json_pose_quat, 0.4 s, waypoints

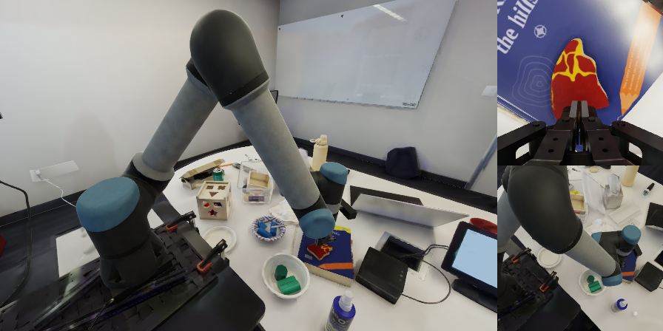R 497 -293 105, 0 1 -100, -56 -83 -1, 1. Camera -24 -466 663, 63 63 -45, 70 -71 -2
{"arm": {"position": [0.497, -0.293, 0.105], "rotation": [0.004, -0.956, 0.292, 0.000], "gripper": 0.001}}

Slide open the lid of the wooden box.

{"arm": {"position": [0.536, -0.143, 0.130], "rotation": [0.002, -0.991, 0.134, -0.003], "gripper": 0.000}}
